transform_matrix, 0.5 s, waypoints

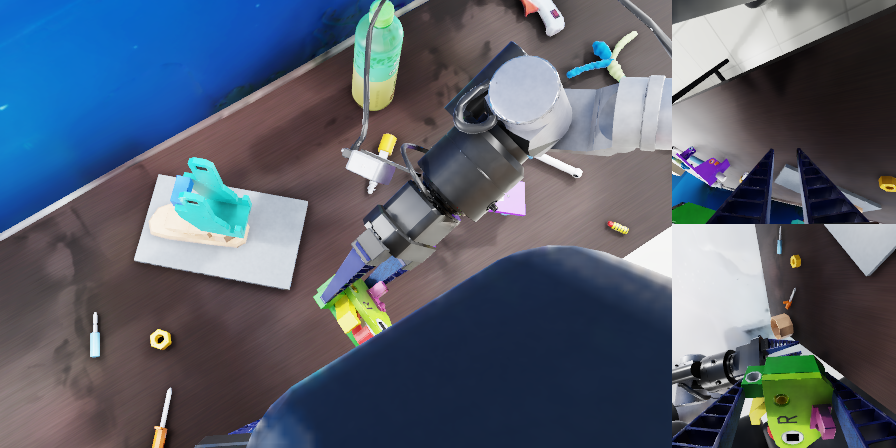R 247 -71 165, -7 90 -44, -8 -44 -89, 76. L 171 72 73, 16 -43 -89, 43 84 -33, 25. Camera 136 6 878, 25 -15 -96, -52 -85 0
right matrix: 0.994 -0.083 -0.074 0.247 0.029 -0.444 0.896 -0.071 -0.107 -0.892 -0.439 0.165; gripper: 0.076
left matrix: -0.887 0.432 0.162 0.171 0.331 0.841 -0.429 0.072 -0.321 -0.327 -0.889 0.073; gripper: 0.025

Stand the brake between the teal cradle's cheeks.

right matrix: 0.959 -0.275 0.073 0.283 -0.112 -0.128 0.985 -0.093 -0.261 -0.953 -0.154 0.197; gripper: 0.035
